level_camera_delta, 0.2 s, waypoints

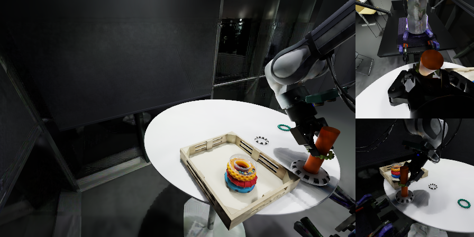R 460 329 357, 28 71 -64, -93 2 -38, 65. Camera 445, -2 48 88, 100 4 0

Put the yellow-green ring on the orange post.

R497550499501500501460
